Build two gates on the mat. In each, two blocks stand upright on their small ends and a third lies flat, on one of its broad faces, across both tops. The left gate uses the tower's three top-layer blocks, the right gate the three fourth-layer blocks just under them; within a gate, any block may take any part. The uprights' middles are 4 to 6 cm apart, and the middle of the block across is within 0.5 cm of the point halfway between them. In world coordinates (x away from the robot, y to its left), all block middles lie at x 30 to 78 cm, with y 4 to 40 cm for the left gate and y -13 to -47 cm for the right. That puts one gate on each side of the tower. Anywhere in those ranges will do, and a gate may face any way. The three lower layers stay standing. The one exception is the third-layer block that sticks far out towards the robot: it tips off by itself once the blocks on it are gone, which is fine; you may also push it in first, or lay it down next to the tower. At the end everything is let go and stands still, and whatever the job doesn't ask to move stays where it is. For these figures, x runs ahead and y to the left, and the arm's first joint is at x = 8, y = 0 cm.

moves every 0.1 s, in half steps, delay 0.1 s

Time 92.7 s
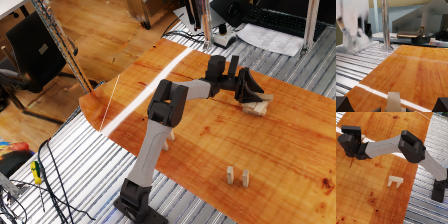C548 R544741459594511468468499405042

R500494500
R500494500
R500494500
R500494500
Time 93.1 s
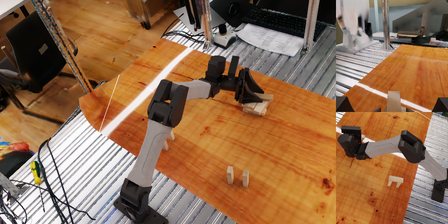C548 R544741459594512469469498405042

R500492502
R500492502
R500492502
R500490502
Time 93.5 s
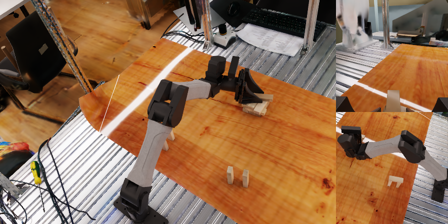C548 R544742459594512469469498405042

R500490502
R500490502
R500492502
R500492502
R500492502
R500492502
R500492502
R500492502500500498494
R500492502500500498494
R500492502500500498488
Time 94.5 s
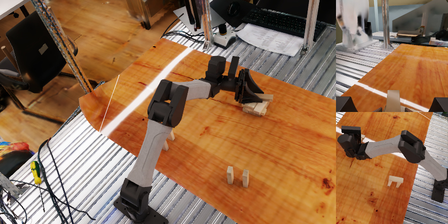C548 R544742459594512469469498405036

R500492502502500498488
R500492502502500498488
R500492502502500498490
R500492502502500498494
